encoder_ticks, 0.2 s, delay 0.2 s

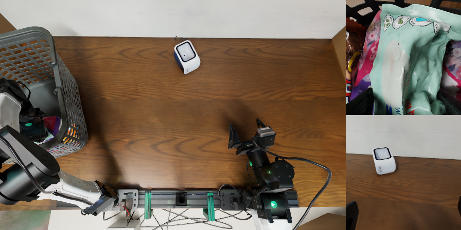R joints 0 4 0 -2 -11 -1, 242 -215 183, 98 19 -11, 20 -98 2, 92. L joints 40 107 79 -60 -19 -75, 230 517 108, -19 27 -94, 90 43 -6, 57. Camera 63 34 789, 33 -1 -94, 0 -100 1
2052,2097,2051,2021,1928,2037,92,2503,3266,2943,1364,1836,1196,57

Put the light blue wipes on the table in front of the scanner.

2066,2231,2105,2067,1864,2133,92,2503,3197,3035,1275,1898,1254,51
